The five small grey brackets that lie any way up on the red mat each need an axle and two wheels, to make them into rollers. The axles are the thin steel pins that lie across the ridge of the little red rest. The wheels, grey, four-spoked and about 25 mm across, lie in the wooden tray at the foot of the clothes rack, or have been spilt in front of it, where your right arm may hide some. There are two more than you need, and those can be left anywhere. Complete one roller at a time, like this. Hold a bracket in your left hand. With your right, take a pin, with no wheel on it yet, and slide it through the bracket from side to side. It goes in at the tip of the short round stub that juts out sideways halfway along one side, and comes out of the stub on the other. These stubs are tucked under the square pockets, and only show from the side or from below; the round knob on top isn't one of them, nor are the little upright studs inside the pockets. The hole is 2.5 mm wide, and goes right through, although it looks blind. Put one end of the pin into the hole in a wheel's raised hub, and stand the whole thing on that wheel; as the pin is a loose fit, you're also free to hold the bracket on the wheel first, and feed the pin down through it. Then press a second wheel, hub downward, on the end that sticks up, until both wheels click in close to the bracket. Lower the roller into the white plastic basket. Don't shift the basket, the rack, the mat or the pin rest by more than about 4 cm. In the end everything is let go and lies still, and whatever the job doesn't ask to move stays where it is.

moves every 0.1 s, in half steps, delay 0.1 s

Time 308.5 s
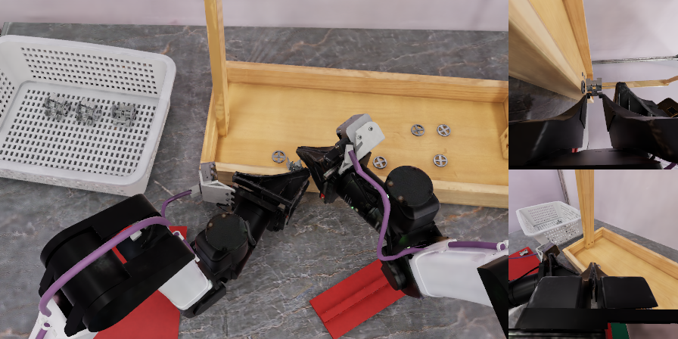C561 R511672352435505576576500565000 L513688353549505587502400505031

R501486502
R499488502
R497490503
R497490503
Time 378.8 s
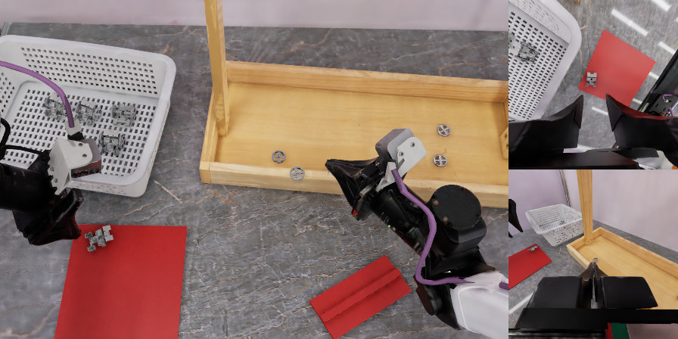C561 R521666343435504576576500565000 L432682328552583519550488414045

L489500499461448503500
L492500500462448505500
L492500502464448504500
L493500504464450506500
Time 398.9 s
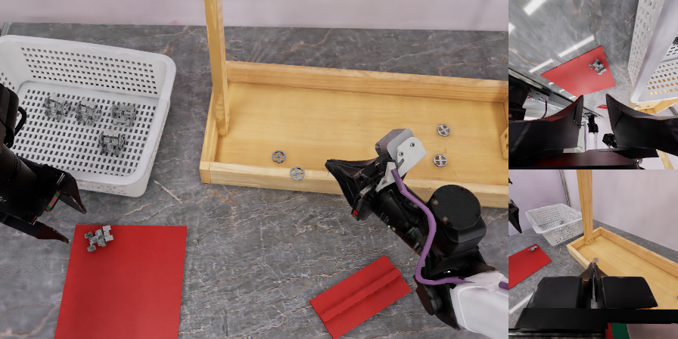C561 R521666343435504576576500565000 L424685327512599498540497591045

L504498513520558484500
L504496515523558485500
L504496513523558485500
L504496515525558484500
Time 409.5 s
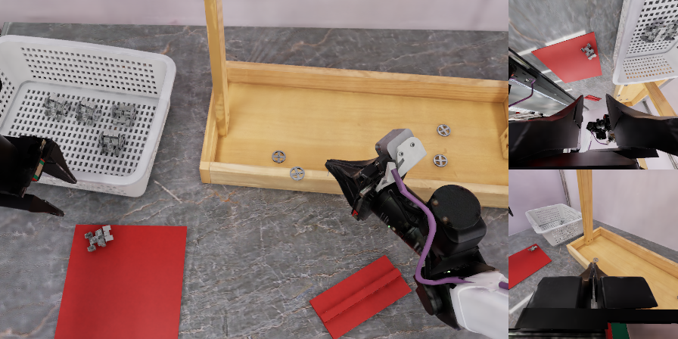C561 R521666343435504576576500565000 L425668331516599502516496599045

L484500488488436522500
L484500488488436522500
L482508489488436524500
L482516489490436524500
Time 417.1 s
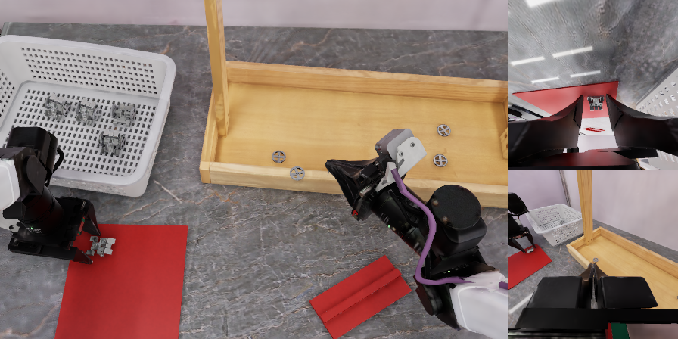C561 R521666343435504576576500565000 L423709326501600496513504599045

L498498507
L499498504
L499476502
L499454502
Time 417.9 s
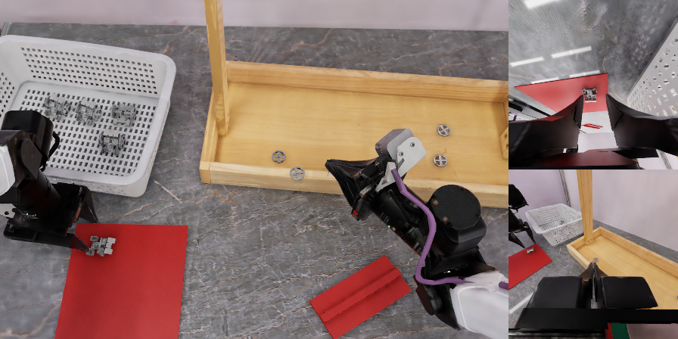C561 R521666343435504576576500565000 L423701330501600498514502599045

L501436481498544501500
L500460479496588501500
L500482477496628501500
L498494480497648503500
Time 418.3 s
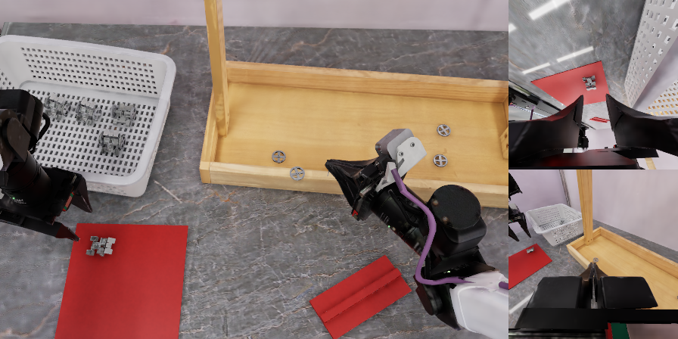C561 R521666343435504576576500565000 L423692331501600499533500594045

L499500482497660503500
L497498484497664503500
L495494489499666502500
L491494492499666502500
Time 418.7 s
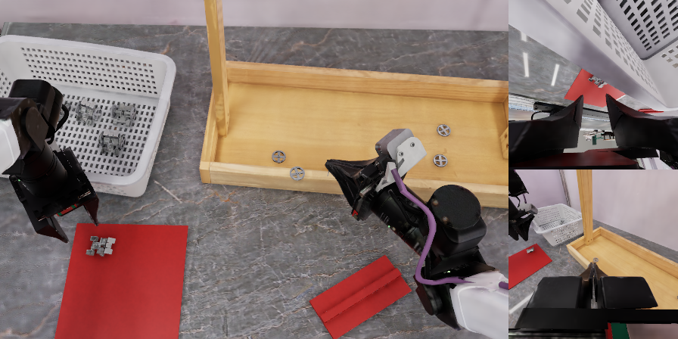C561 R521666343435504576576500565000 L426693331500600498588501548045

L489494491499666502500
L488496493499666502500
L489496497499666502500
L489496497499666502500
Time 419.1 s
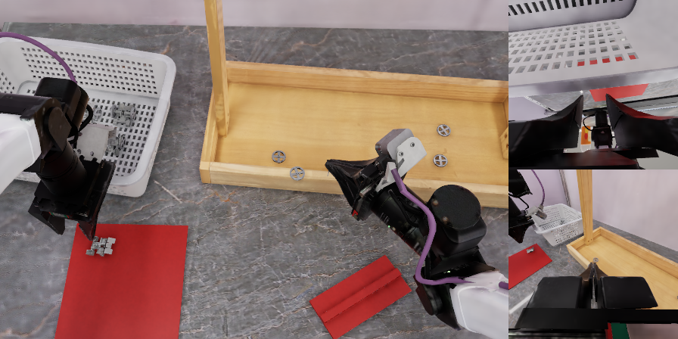C561 R521666343435504576576500565000 L429692329499600498596500471045

L490496495499666502500
L489496491499666502500
L489492491502666501500
L491488496504666499500
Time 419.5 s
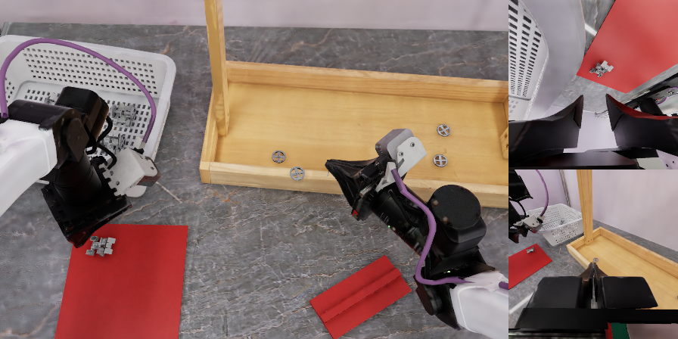C561 R521666343435504576576500565000 L429693327498600497548498412045

L498498499506622486500
L504510501504578472500
L512524499500540458500
L517530495498520451500
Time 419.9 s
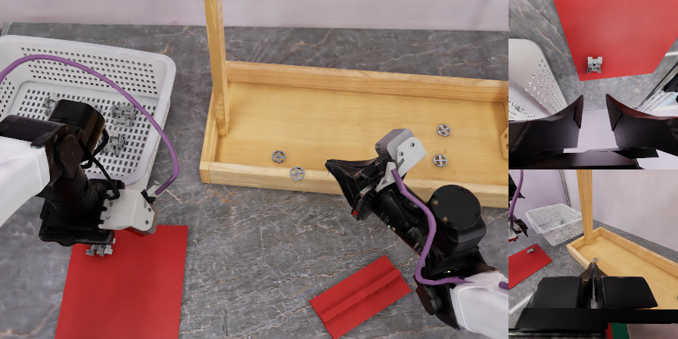C561 R521666343435504576576500565000 L428693325503600497493498400045

L522528491496510449500
L529526492496508451500
L530524489495506456500
L530526487495504460500
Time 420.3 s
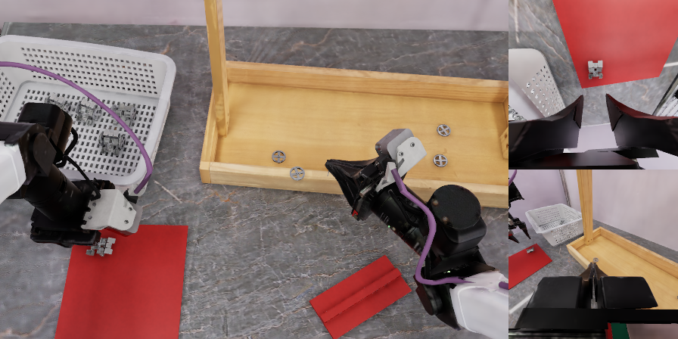C561 R521666343435504576576500565000 L428696326522597496488499401045

L527524486493504460500
L527522486493502460500
L523520485494502466500
L523512485497502474500
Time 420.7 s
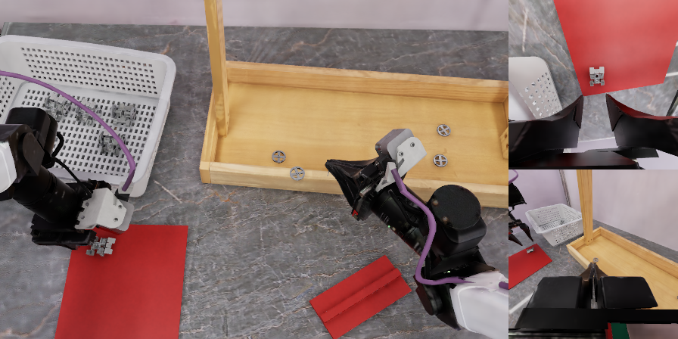C561 R521666343435504576576500565000 L430699326536593494487499401045

L520506484496502480500
L519504486497500484500
L514504485496498487500
L513504486495498489500
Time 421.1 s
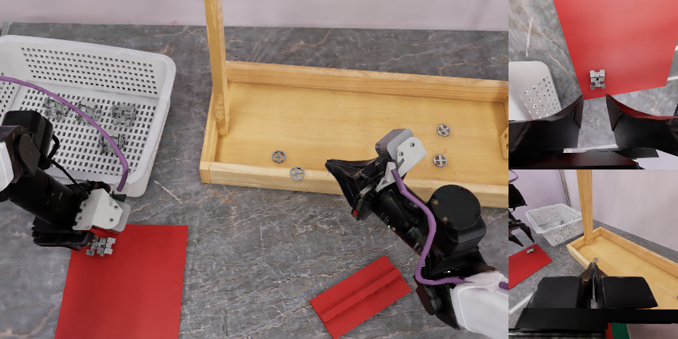C561 R521666343435504576576501565000 L431699326541591494486500401045

L511504486495498491500
L508500491496498495500
L504500493
L501500496
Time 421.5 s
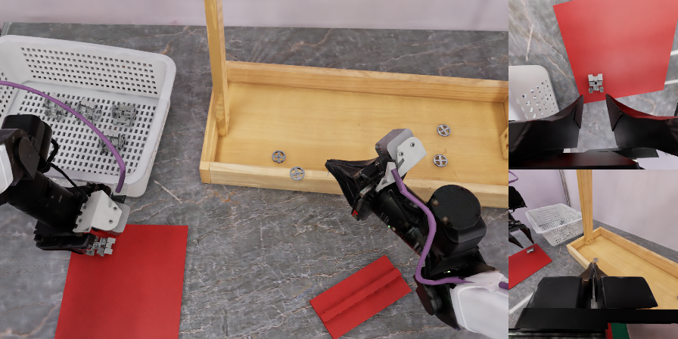C561 R521666343435504576576501565000 L433700325545589493486499401045

L499500496
L499500496
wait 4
L497508497
L497516497500498500500
L497520497
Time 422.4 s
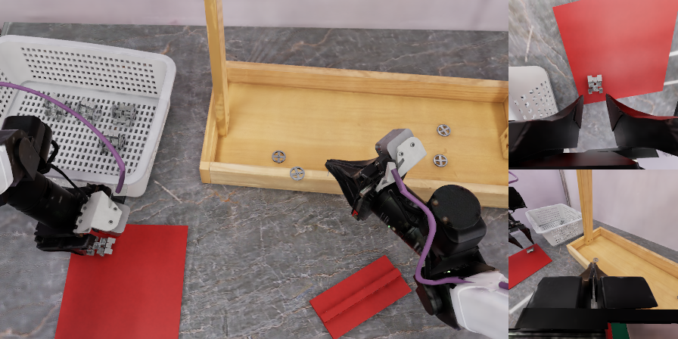C561 R521666343435504576576501565000 L433700324546589492486498401045

L497516505502496501500
L499516511504496501500
L500518513504496501500
L499522511
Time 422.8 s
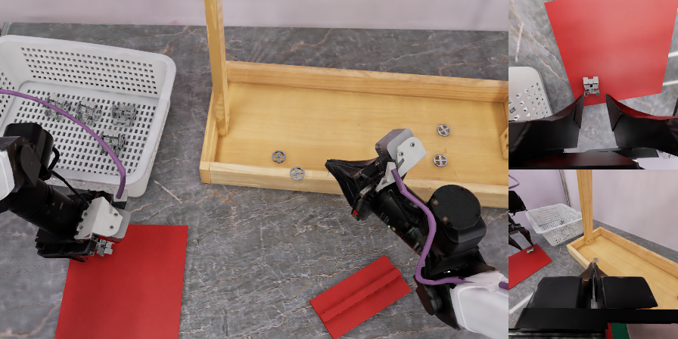C561 R521666343435504576576501565000 L433703322546589491488497401045

L499522511
L500516513
L500510513
L500506513
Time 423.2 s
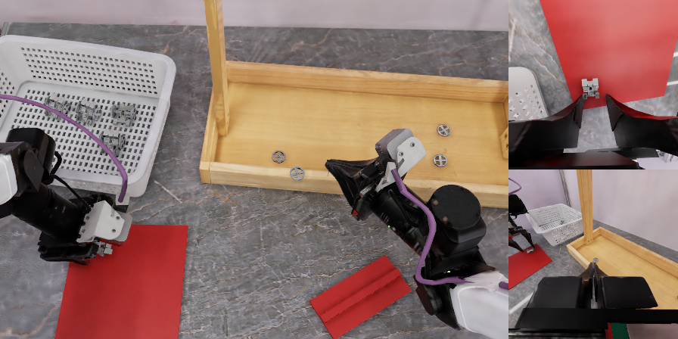C561 R521666343435504576576501565000 L433705322546589491488496401045

L499504511
L498504509
L499502504
hold
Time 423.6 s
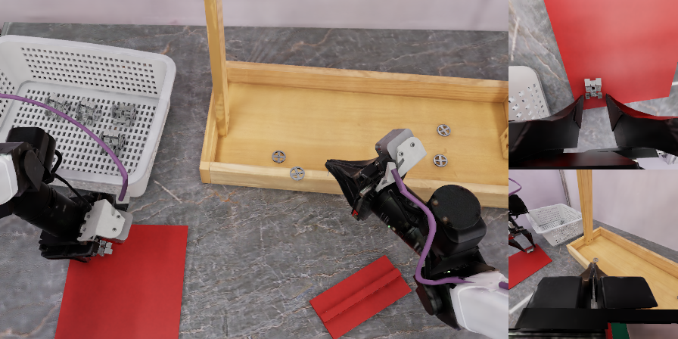C561 R521666343435504576576501565000 L433705323546589493488498401045

hold
hold
hold
L500500500500498500460
L500502500500498500460
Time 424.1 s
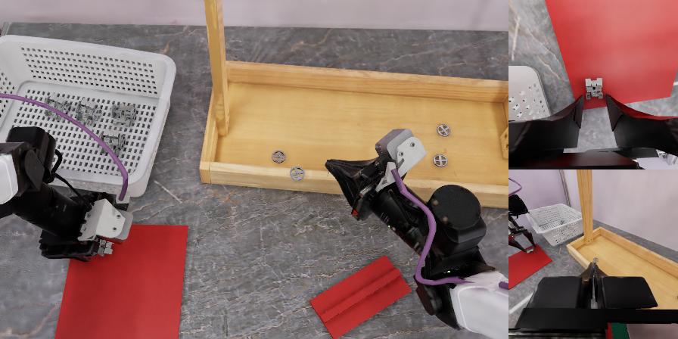C561 R521666343435504576576501565000 L433705324546589493489498401039

L500502500500498500468
L500500500500500500470
L500500500501500502470
L500500500501500502470
L500490500
L500478500
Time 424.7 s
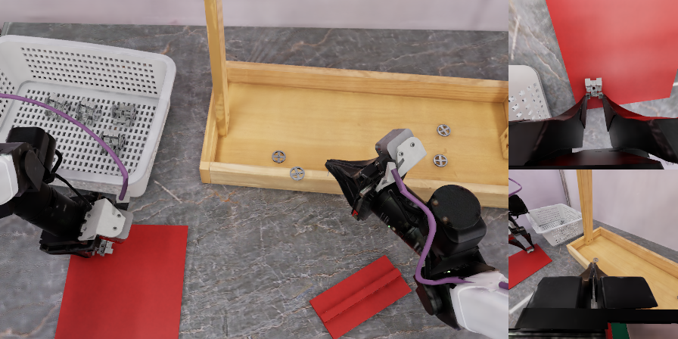C561 R521666343435504576576501565000 L433705324546589493490498401031

L500466500
L500454500
L503408503
L509366508
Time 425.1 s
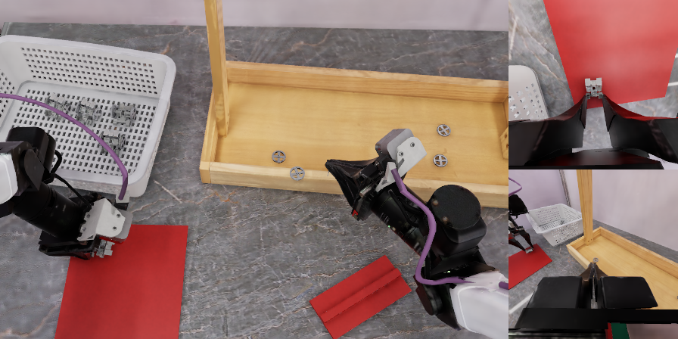C561 R521666343435504576576501565000 L433704323546589492490496401031

L514342506
L519342494
L532378480489494491490
L542412473480484483490
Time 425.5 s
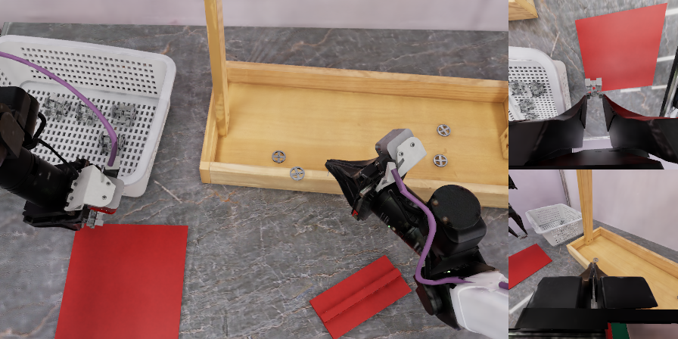C561 R521666343435504576576501565000 L434684328545589498491502400031

L553446476476474474490
L564466483473470466490
L573474493475466464490
L578478502476464461490
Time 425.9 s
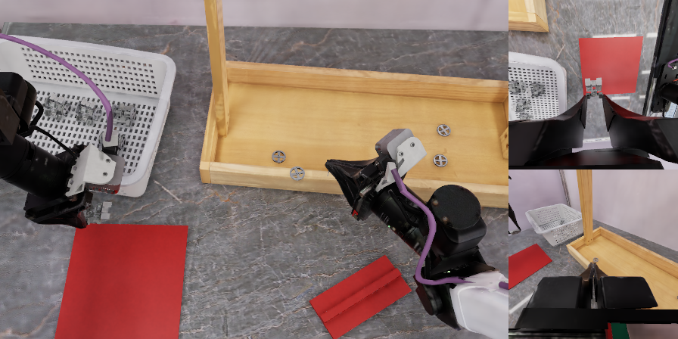C561 R521666343435504576576501565000 L439676326554584495503493400031

L579482508477464459490
L580486510479462458490
L578488510479462458490
L579484514479462458490
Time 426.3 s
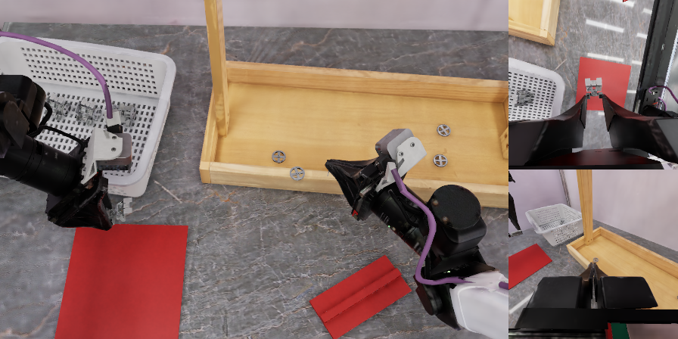C561 R521666343435504576576501565000 L448676326567574497519478404031

L580476518483462457490
L581470522487462456490
L580464523489462455490
L581460526491462457490
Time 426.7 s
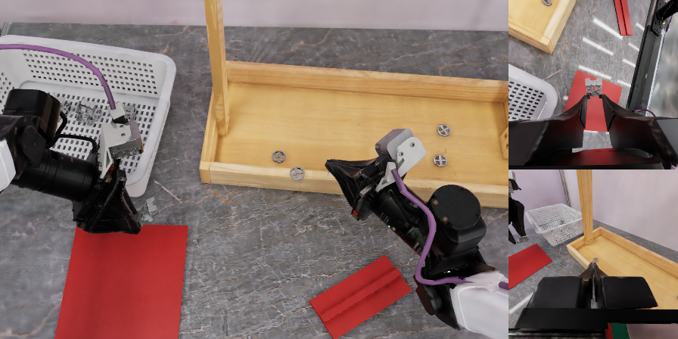C561 R521666343435504576576501565000 L457678327578563502534461414031

L579456529493462456490
L578456531493464456490
L577454536495464456490
L576450540495462456490
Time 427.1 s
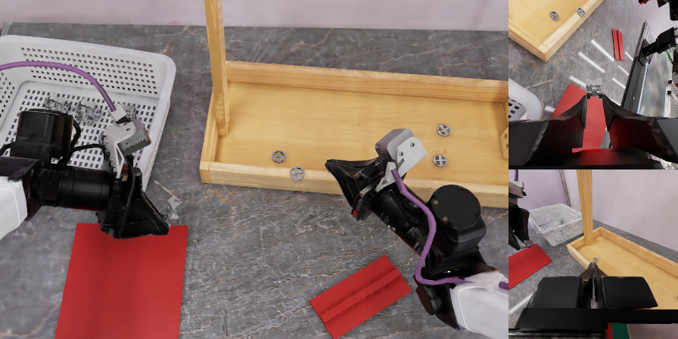C561 R521666343435504576576501565000 L466678327585551513543446428031

L576448540497462455490
L574442541499462454490
L572440546502458458490
L569438551503456460490
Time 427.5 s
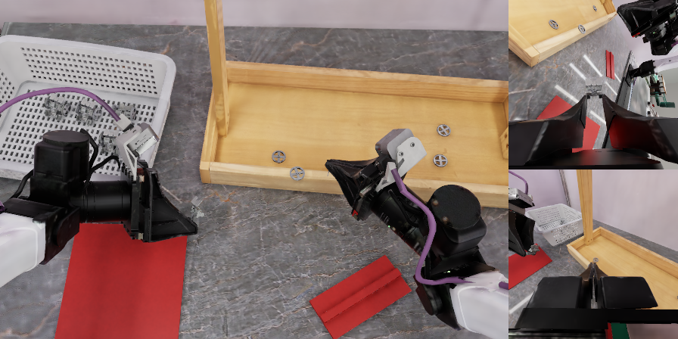C561 R521666343435504576576501565000 L476679328590538523544430444031

L566440554503452460490
L564442554503450460490
L561450553498448459490
L561450551498448459490
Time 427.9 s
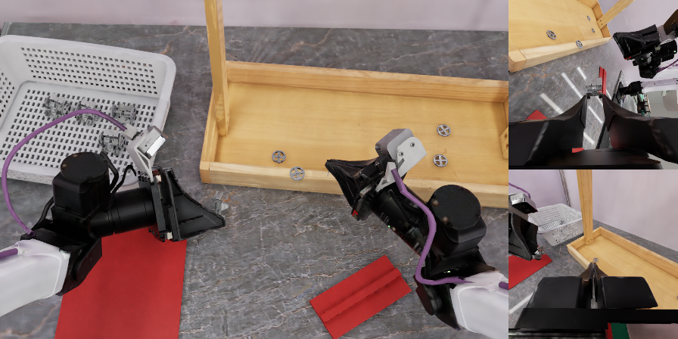C561 R521666343435504576576501565000 L485678330589528536542419459031

L557444552500446456490
L555442553500446456490
L553440551499444454490
L552440549499444454490
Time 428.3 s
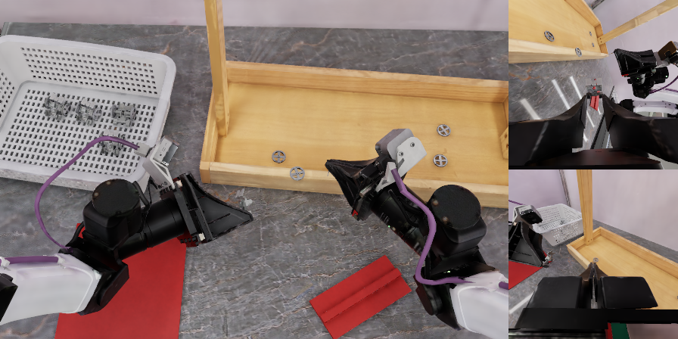C561 R521666343435504576576501565000 L494679332584522550538411476031

L549440548499442452490
L545440547497442453490
L541438548496442451490
L542432552497440449490
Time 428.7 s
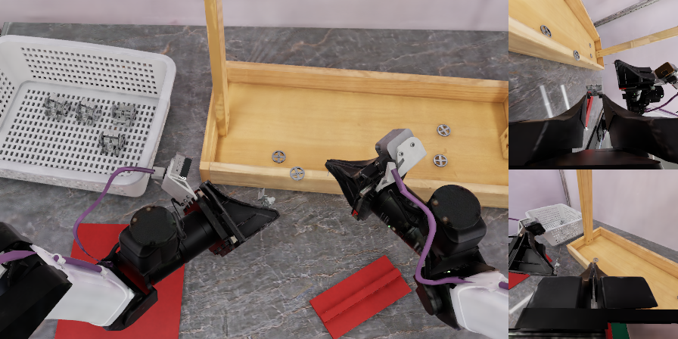C561 R521666343435504576576501565000 L502681333575518564530405492031

L537436554499440446490
L528446552499440446490
L515462558501448454490
L508466562503456460490
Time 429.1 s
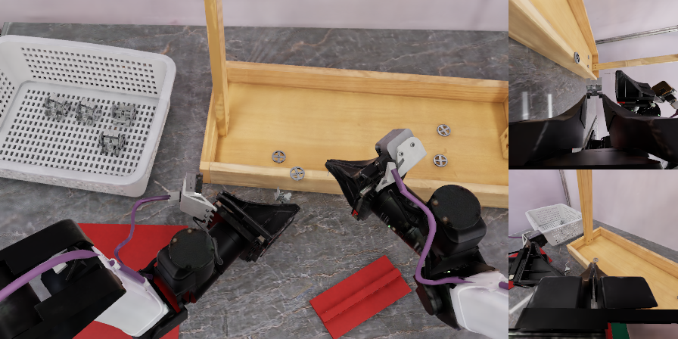C561 R521666343435504576576501565000 L509684336560515579516401506031

L505458559509466466490
L509452552512476471490
L510450547514482475490
L512452542515486479490
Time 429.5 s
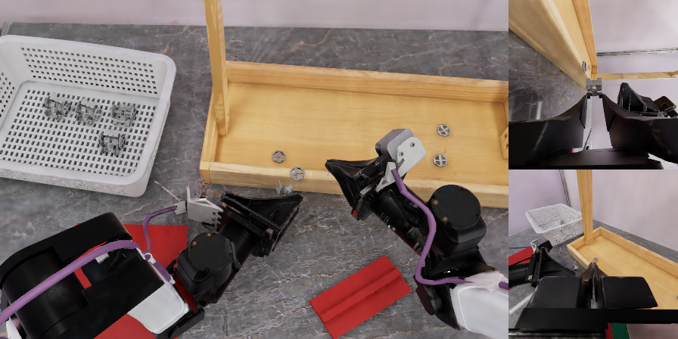C561 R521666343435504576576501565000 L510687341553513584509401509031

L511454538514488483490
L507456538514488485490
L505458538513488486490
L505460538513490486490
